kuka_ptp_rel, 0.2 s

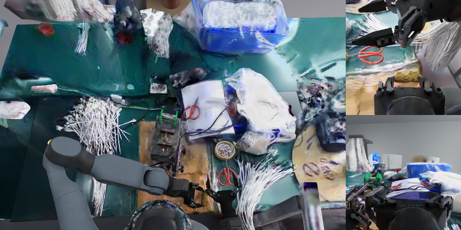R joints -124 69 31 134 11 17 11, 313 -228 157, 99 7 -10, 7 -100 -1, 103. L joints 157 65 -89 -117 -67 22 -1, 230 -164 37, -10 -67 -74, -99 16 -1, 60. Camera 9 -24 1273, 46 -1 -89, -3 -100 0

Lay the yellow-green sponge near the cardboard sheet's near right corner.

L: PTP_REL {A1 2.11, A2 2.44, A3 0.47, A4 1.68, A5 -0.54, A6 -0.15, A7 -2.89}
L: GRIP(19.4)
